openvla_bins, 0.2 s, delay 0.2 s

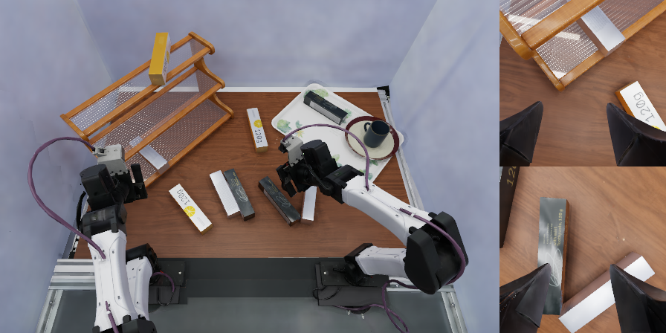R 131 41 952, -45 -9 89, 76 -56 33, 66. L -354 51 879, -15 -42 90, 98 -15 10, 69. Camera 966, 1 -49 -87

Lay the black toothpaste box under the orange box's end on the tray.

125 137 133 128 128 128 194 128 128 128 128 128 128 207
